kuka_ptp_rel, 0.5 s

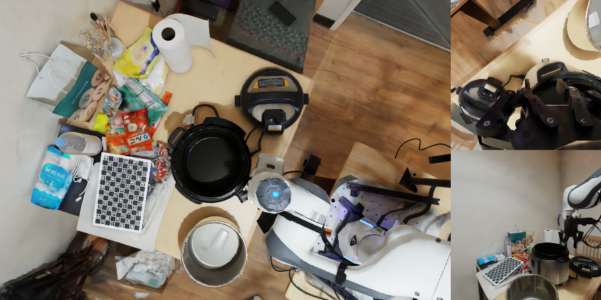R joints 27 -13 -33 -140 -7 128 35, 450 -45 298, -2 2 -100, 57 82 1, 52. Camera 576 -73 1238, 1 -3 -100, -91 -41 0

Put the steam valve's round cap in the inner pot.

PTP_REL {A1 0.22, A2 4.71, A3 -13.44, A4 4.78, A5 1.90, A6 0.63, A7 -41.84}
GRIP(52.2)
